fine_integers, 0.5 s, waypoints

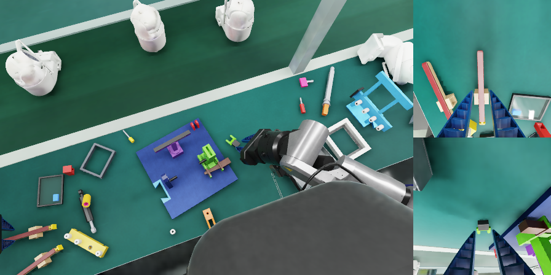R 367 -169 37, 43 24 -87, -50 87 0, 26. L 321 525 68, 0 6 -100, 100 -8 -1, 26. Camera 144 23 878, 31 -11 -94, -33 -95 0
36727,-16895,3738,-6804,25492,1778,2606,32053,52526,6752,-22681,-21016,-613,2640

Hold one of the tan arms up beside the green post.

36753,-16883,3739,-6804,25494,1775,2587,31996,52766,1881,-22573,-21158,-681,2734
